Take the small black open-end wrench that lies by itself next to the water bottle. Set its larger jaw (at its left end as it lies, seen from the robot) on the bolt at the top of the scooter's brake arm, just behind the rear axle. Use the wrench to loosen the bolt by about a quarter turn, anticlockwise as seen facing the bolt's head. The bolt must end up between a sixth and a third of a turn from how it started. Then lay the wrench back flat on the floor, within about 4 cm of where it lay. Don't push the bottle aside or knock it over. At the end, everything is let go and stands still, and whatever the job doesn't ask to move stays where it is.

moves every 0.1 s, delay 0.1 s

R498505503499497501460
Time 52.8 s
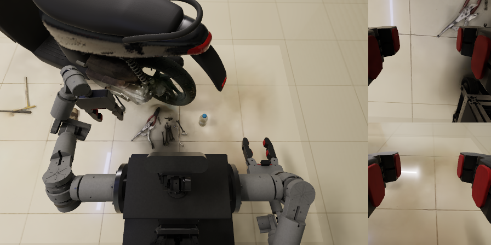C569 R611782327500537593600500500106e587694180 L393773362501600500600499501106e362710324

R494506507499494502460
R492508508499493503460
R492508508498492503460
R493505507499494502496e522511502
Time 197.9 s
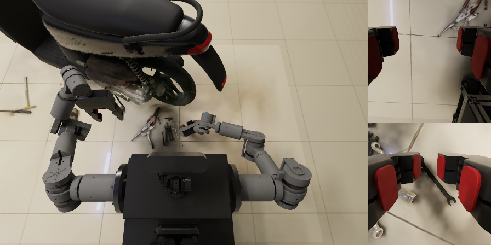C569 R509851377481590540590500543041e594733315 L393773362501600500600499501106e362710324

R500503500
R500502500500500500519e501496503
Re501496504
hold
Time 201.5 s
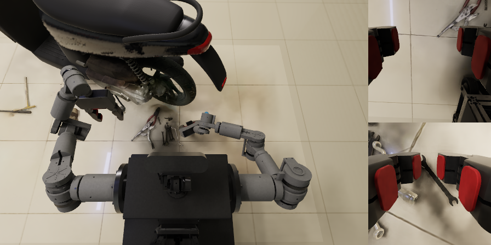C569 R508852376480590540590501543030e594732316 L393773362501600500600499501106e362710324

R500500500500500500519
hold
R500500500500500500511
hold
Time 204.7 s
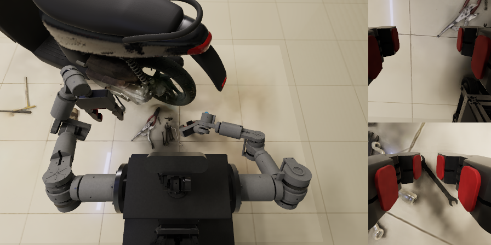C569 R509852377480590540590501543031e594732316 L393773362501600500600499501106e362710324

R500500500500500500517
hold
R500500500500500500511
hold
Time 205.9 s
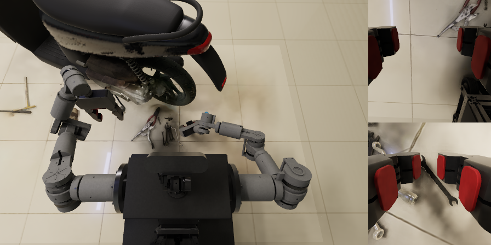C569 R508852377480590540590501543040e594732316 L393773362501600500600499501106e362710324

hold
R500500500500500500519
hold
hold
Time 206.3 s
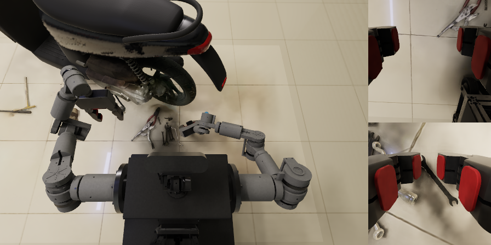C569 R508852377480590540590501543029e594732316 L393773362501600500600499501106e362710324

R499501501500500500519
R499501501
R499501501500500500510
R499501501500500500476
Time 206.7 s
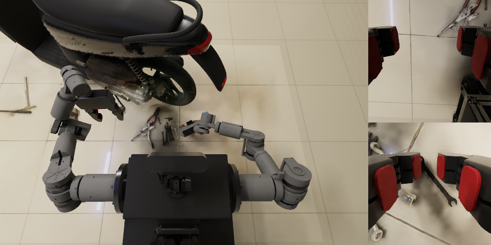C569 R509852377481590540591501542040e593732316 L393773362501600500600499501106e362710324

R499502501500500500470
R499503500500500500506
R499502500500500500506
R500502500500500500506
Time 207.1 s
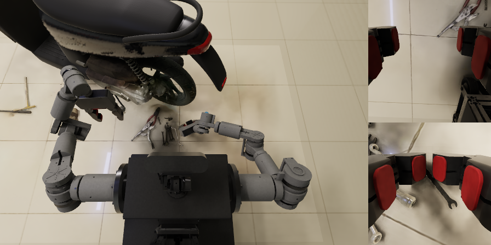C569 R509853378481590540591500542005e592732316 L393773362501600500600499501106e362710324

R500502500500500500506
R500503500500500500505
R500502500
R500502500
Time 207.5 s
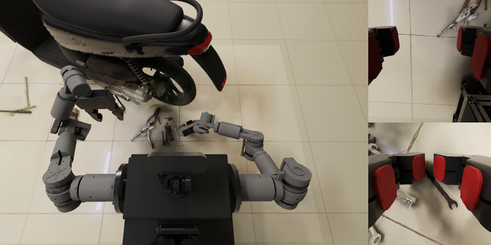C569 R508853378481590540591501542008e592732315 L393773362501600500600499501106e362710324

R500502500500500500505
R500501500500500500506
R500501500500500500506
R500501500500500500506
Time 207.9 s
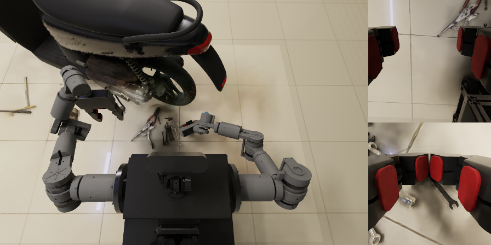C569 R509854378481590540591501542003e592732315 L393773362501600500600499501106e362710324

R500502500500499500506
R500502500500500500506
R500502500500500500506
R500502500500500500506
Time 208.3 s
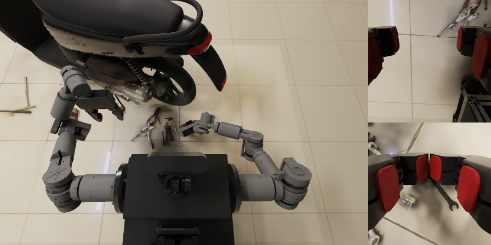C569 R508854378480589540590500543006e592732315 L393773362501600500600499501106e362710324

R500500500500500500506
R500500500500500500506
R497500498500499500506
hold
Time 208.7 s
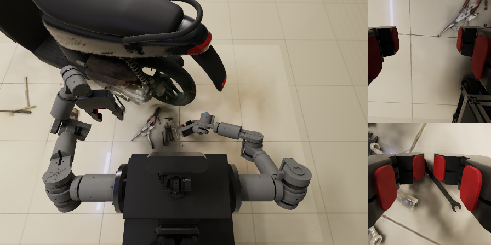C569 R507854378480589540590501543015e592732315 L393773362501600500600499501106e362710324

hold
hold
hold
hold
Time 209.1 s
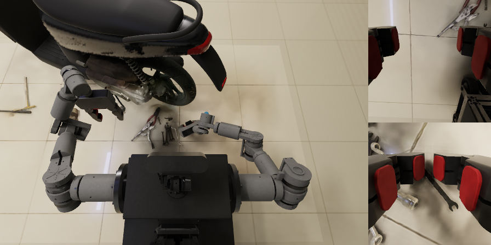C569 R507854378480589540590501543014e592732315 L393773362501600500600499501106e362710324

hold
R500500500500500500505
R500500500500500500506
R500500500500500500506
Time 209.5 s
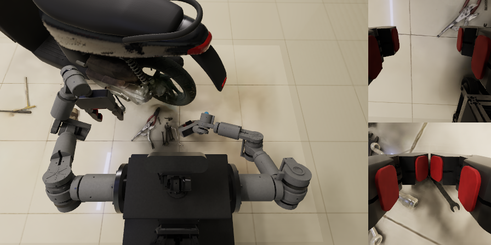C569 R507854378480589540590501543003e592732315 L393773362501600500600499501106e362710324

R500500500500500500506
R500500500500500500506
R500500500500500500506
R500500500500500500506
R500500500500500500506
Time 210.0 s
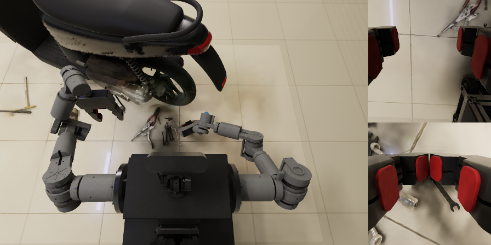C569 R507854378480589540590501543007e592732315 L393773362501600500600499501106e362710324

R500500500500500500506
hold
hold
hold
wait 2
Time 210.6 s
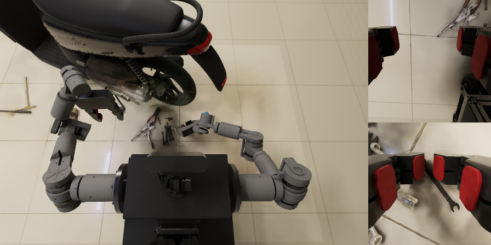C569 R507854378480589540590501543014e592732315 L393773362501600500600499501106e362710324

hold
R500500500500500500505
R500500500500500500506
R500500500500500500506
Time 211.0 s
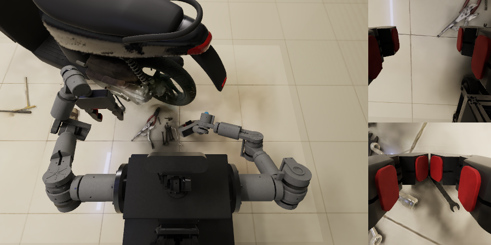C569 R507854378480589540590501543003e592732315 L393773362501600500600499501106e362710324

R500500500500500500506
R500500500500500500506
R500500500500500500506
R500500500500500500506
R500500500500500500506
R500500500500500500506
R500500500500500500506
R500500500500500500506
R500500500500500500506
R500500500500500500506
R500500500500500500506
R500500500500500500506
R500500500500500500506
R499500500500500500506
R499499500500500500506
R501500500500500500506
R500500500500500500506
R500502500500500500506
R500504500500500500506
R500505500500500500506
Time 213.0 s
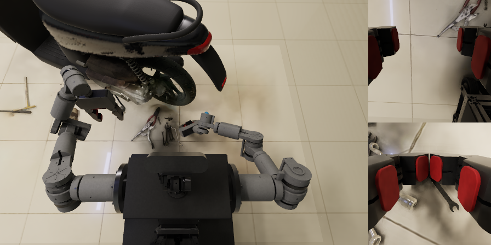C569 R507854378480589540590501543003e591732315 L393773362501600500600499501106e362710324

R500507500500499500506
R500501503500500500506
R502498502
R504500502500500500505
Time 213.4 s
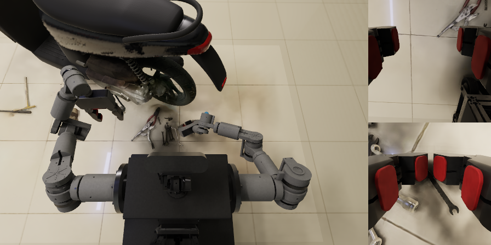C569 R506854379479589540590501544005e591733315 L393773362501600500600499501106e362710324

R506504500500500499506
R503502501500500499506e499496503
R502500502e499496503
R501499502
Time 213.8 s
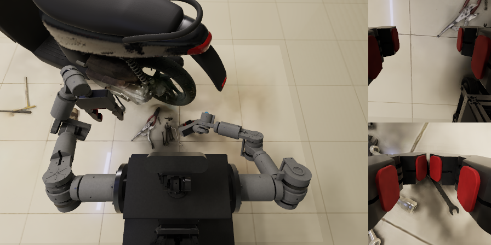C569 R507854379479589540590501544006e592732315 L393773362501600500600499501106e362710324

R502500502500500500505
R501500503500500500506
R502501502500500500506
R501500502500500500506
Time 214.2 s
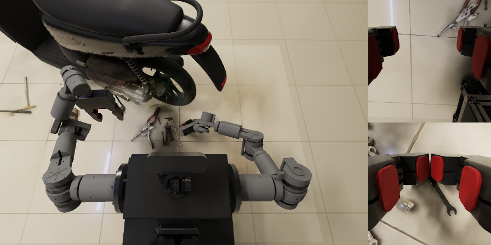C569 R508854380480589540590501543006e592732316 L393773362501600500600499501106e362710324

R503502501
R503501501
R502501502
R502502502500500500506
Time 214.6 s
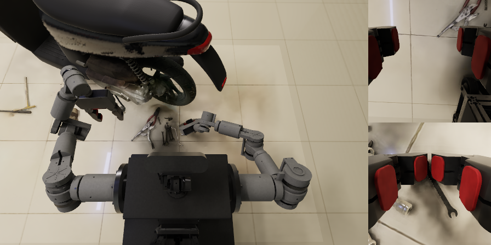C569 R509854381480589540590501543003e592732316 L393773362501600500600499501106e362710324

R501501502500500500506
R503504500500499500506
R501502499500500500506
R500499500
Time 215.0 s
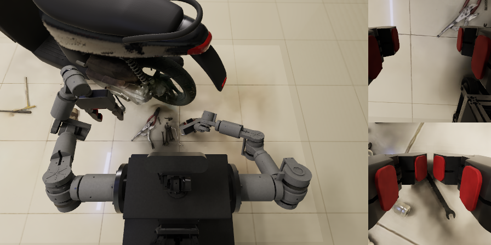C569 R509854382479589541590501544009e593732316 L393773362501600500600499501106e362710324

hold
hold
hold
hold
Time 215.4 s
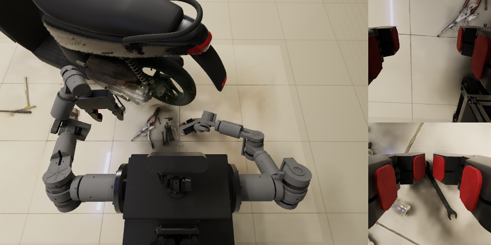C569 R509854382479589540590501544011e592732316 L393773362501600500600499501106e362710324

hold
hold
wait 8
R502504498500500499505
R502505498
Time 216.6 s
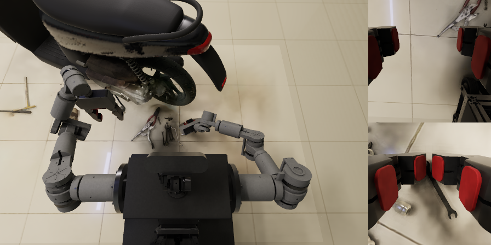C569 R509854382479589540590501543006e593732316 L393773362501600500600499501106e362710324

R501502500500500500506
R500500500500500500506
hold
hold
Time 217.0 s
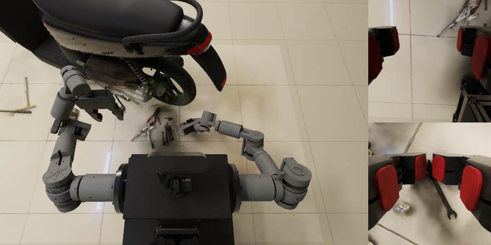C569 R509854382480589541590501543009e592732316 L393773362501600500600499501106e362710324

hold
R500500500500500500505
R500500500500500500506
R500500500500500500506
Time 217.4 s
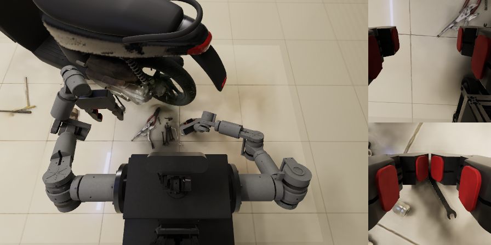C569 R509854382480589541590501543003e592732316 L393773362501600500600499501106e362710324

R500500500500500500506
R500500500500500500506
R500500500500500500506
R500500500500500500506
R500500500500500501506
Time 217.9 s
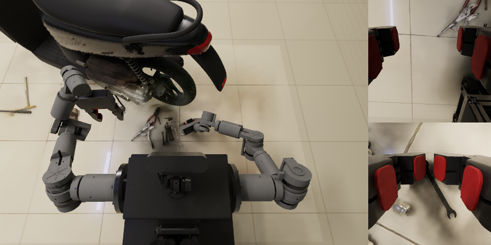C569 R509854382480589541590500543012e592732316 L393773362501600500600499501106e362710324

hold
hold
hold
R502504498
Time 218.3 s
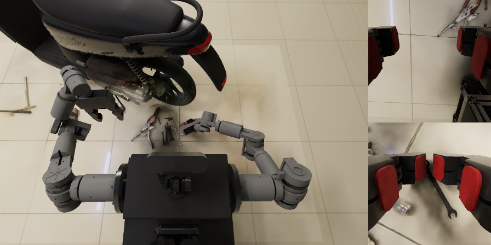C569 R509854382479589541590501543011e593732316 L393773362501600500600499501106e362710324

R502505498
R501501500500500499505
hold
R501505497499499499506
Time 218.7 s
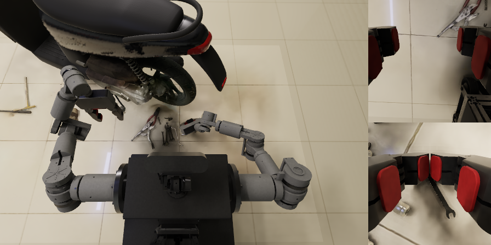C569 R509854382479589541590501543008e593732316 L393773362501600500600499501106e362710324

R502505497499499499506
R501502499500500500506
hold
R502505496500500499506
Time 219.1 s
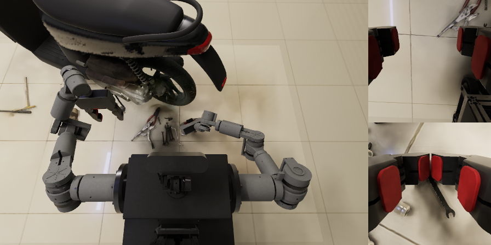C569 R509854382479589540590501544005e593732316 L393773362501600500600499501106e362710324

R501505496500500499506
R500502499500500500506
R501503499500500500506
R501501500500500499506
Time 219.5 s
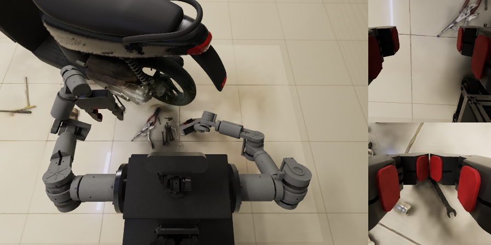C569 R509854382479589541590501543005e593732315 L393773362501600500600499501106e362710324

R500500500500500500506
hold
hold
hold
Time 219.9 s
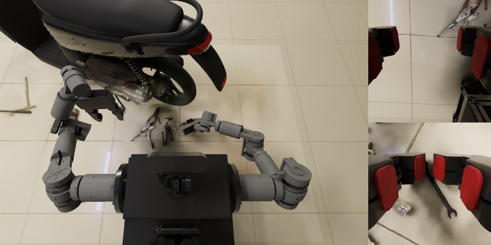C569 R508854382479589541590501544012e593732315 L393773362501600500600499501106e362710324

hold
hold
hold
hold
hold
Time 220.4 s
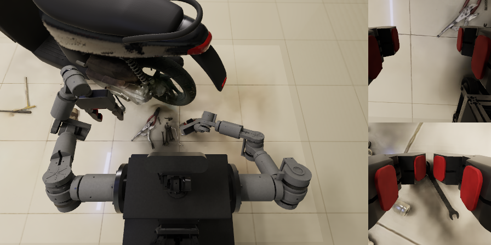C569 R509854382479589541590501543010e593732315 L393773362501600500600499501106e362710324

hold
R502504498499500499506
R503505498499500499506
R501502499500500500506
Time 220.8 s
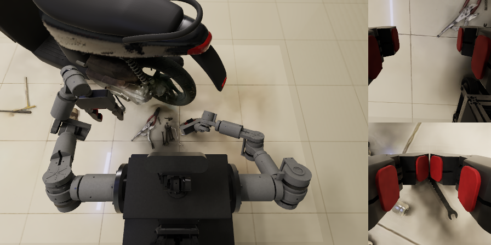C569 R510854382480589540590501543007e593732315 L393773362501600500600499501106e362710324

R500504497
hold
hold
hold
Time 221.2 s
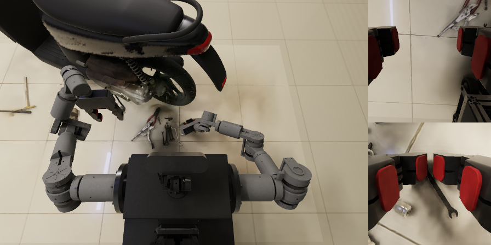C569 R508854382479589541590501543011e592732315 L393773362501600500600499501106e362710324

hold
hold
hold
hold
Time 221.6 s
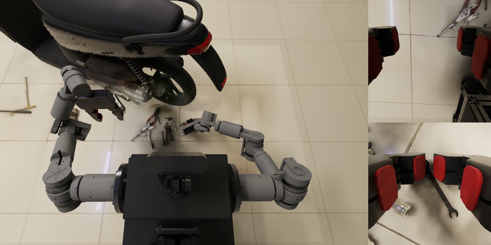C569 R509854382479589540590501543011e593732315 L393773362501600500600499501106e362710324

R501500501
R501500502
R502500503
R502499503
R503500502500499499506
R502500501500499500506
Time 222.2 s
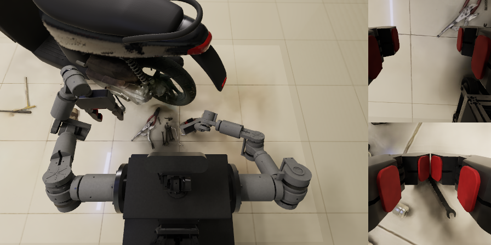C569 R509854383479589540590501543004e593732315 L393773362501600500600499501106e362710324

R501499501500500500506
R501500501500500500506
R500497500500500500506
R500493500500500500506
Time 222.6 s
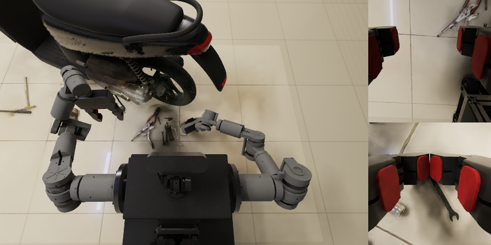C569 R511854383480589540590501543003e594732316 L393773362501600500600499501106e362710324

R500492500500500500506
R500492501500500500506
R500496501500500500506
R500500500500500500506
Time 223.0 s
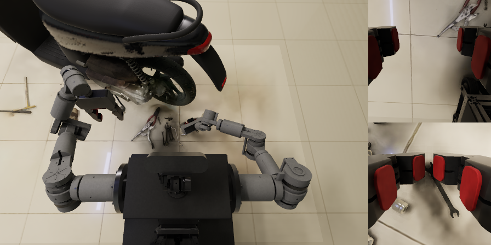C569 R510852382480589540590501544013e594731316 L393773362501600500600499501106e362710324

R500503500
R500502500
hold
hold
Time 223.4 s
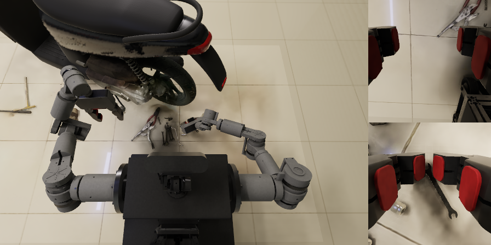C569 R511852383480589540590501543013e594731316 L393773362501600500600499501106e362710324

hold
hold
hold
hold
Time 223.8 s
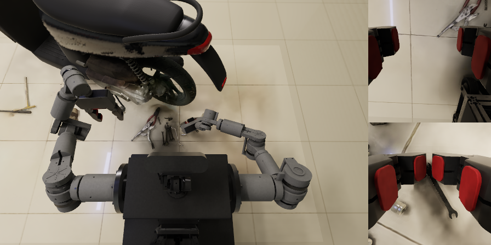C569 R511852383480589540590501543009e594731316 L393773362501600500600499501106e362710324

hold
hold
R500500500500500500506
R500500500500500500506
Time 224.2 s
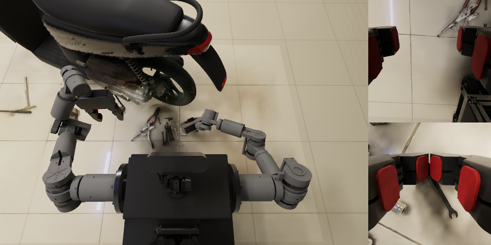C569 R511852383480589540590501543003e594731316 L393773362501600500600499501106e362710324

R500500500500500500506
R500500500500500500506
R500500500500500500506
R500500500500500500506
R500500500500500500506
R500500500500500500506
R500500500500500500506
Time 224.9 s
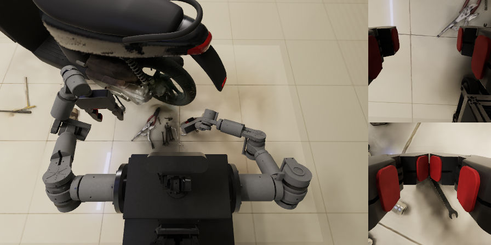C569 R511852383480589540590501543003e594731316 L393773362501600500600499501106e362710324

R500500500500500500506
R500500500500500500506
R500500500500500500506
R500500500500500500506
R500500500500500500506
R500500500500500500506
R502494491502494501506
R504487483505488502506
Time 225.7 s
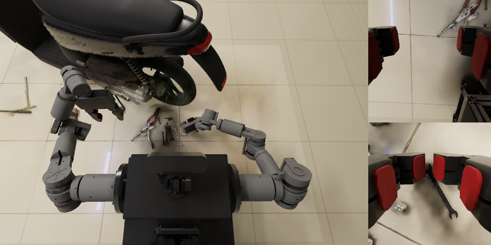C569 R510851382478589540589501545012e596731316 L393773362501600500600499501106e362710324

R509491484507489504540
R510495489508492505540
R511497489508493505512
R506498493505495503500
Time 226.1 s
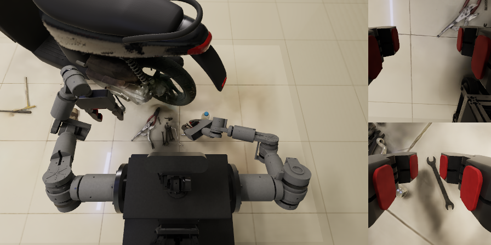C569 R513847376467583545582501558049e612734312 L393773362501600500600499501106e362710324

R506499493505495504500
R506496491507494506515
R510497489508493506500
R508500493505496503509
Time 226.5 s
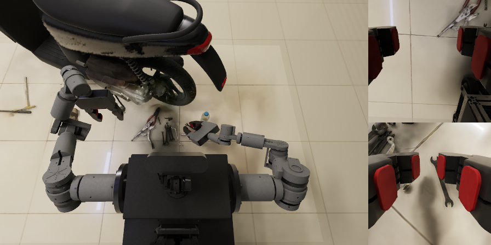C569 R514846372457576549576501565044e624738302 L393773362501600500600499501106e362710324

R510501493505497505506
R510500491507495507500
R507500493504497505517
R509501495505497505500
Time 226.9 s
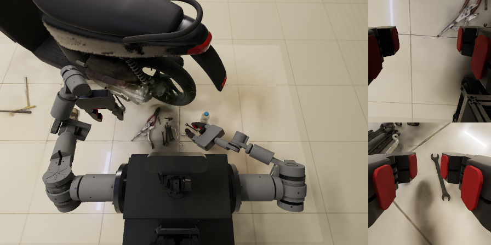C569 R519846369449569552572501570050e632748280 L393773362501600500600499501106e362710324

R510499494507495508500e518496479
R507498495505496506516
R510500496504498505500
R508498495506496506508
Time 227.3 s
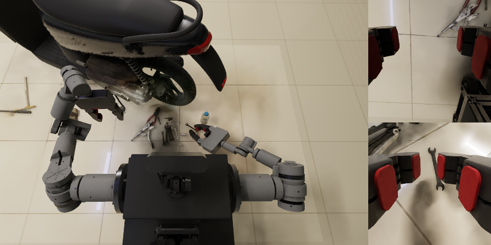C569 R523846367441560554568500573043e638746274 L393773362501600500600499501106e362710324

R508498495506496506506
R509500497505498506500
R508501499505499506514
R507501499505500506500e497500507
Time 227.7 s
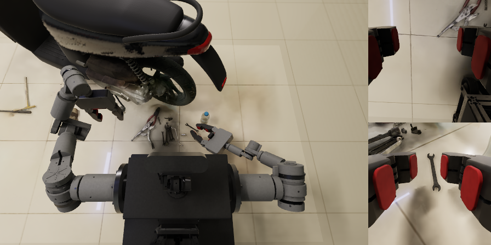C569 R527845367434550557565500576051e640745274 L393773362501600500600499501106e362710324

R505500499504500506500e496499511
R505499503502501504515
R504499502502500503500
R504500500503500504500
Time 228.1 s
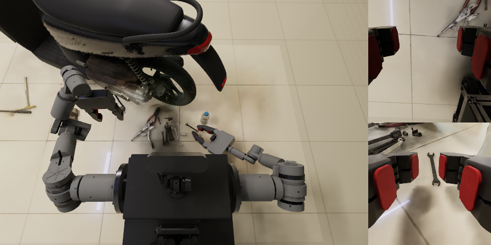C569 R529846366431543558565501576041e639745275 L393773362501600500600499501106e362710324

R504501500503500504514
R503500499503500503500e491503506
R503500500503500503508e491503507
R503500501502500503506
